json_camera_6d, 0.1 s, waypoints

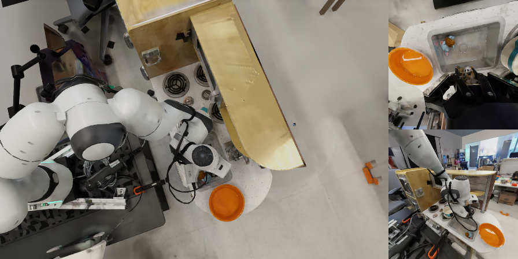R 84 142 1205, 17 17 97, -20 -96 20, 39. Camera 1370, 0 -17 -99
{"arm": {"position": [0.084, 0.142, 1.205], "rotation": [-0.966, 0.224, 0.130, -0.196, -0.960, 0.198], "gripper": 0.039}}

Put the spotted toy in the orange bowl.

{"arm": {"position": [0.086, 0.197, 1.185], "rotation": [-0.984, -0.016, 0.177, 0.044, -0.987, 0.156], "gripper": 0.000}}
